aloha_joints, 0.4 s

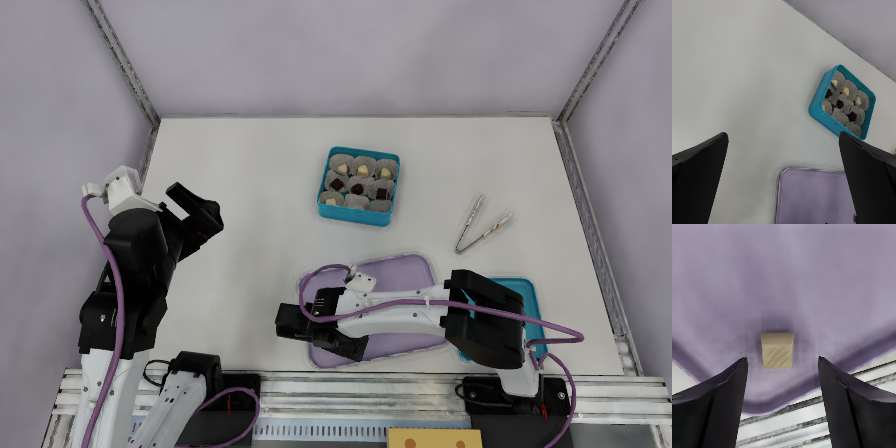R joints 78 116 81 -61 21 101, 100 37 31, 34 -15 -93, -37 -93 2, 55. L joints -7 37 58 -43 -12 -34, 231 290 311, 92 10 -37, 27 -85 46, 86. Camera -160 18 965, 50 3 -86, 2 -100 -3
[-0.114, 0.645, 1.010, -0.758, -0.211, -0.598, 1.00, 1.357, 2.023, 1.406, -1.060, 0.372, 1.756, 0.64]

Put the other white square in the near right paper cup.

[-0.114, 0.645, 1.010, -0.758, -0.211, -0.598, 1.00, 1.339, 2.028, 1.389, -1.015, 0.373, 1.728, 0.65]
